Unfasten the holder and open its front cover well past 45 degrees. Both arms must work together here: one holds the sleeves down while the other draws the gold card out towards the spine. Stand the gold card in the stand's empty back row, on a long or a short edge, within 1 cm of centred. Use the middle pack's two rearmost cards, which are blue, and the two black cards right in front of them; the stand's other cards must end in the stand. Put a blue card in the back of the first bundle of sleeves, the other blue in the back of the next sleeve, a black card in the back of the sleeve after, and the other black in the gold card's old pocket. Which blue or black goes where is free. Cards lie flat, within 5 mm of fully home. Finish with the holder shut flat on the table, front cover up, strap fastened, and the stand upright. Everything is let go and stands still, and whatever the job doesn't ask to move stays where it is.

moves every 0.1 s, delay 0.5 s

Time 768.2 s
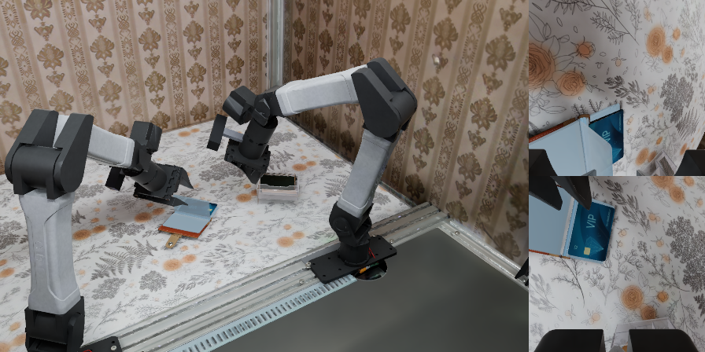C533 R497667501466590526511476596000 L457673495522578559525437574041

R496468522514502506500 L501500502
R495469521513502507500
R494470520513502507500
R494470519512502507500
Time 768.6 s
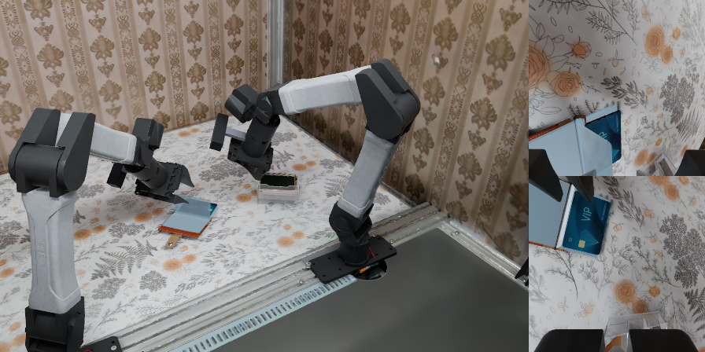C533 R499666503468590529508472596000 L457673496522579558525439575041

R494470519512502507500
R493473517510502507500
R493479514508502505500
R493485509505501504500
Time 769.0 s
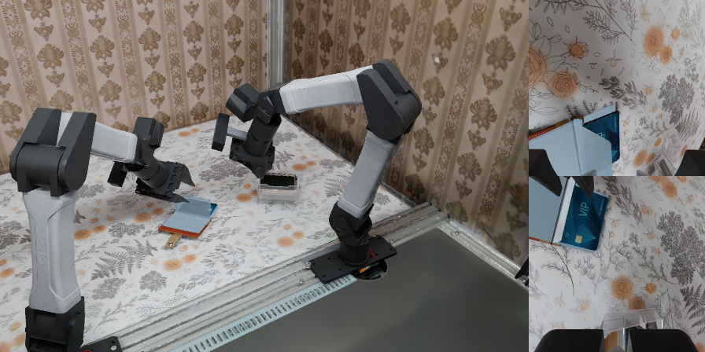C533 R500665503469590531507470595000 L457673497522579557526439575041

R495490505503500502500
R497495502
R498498500
hold
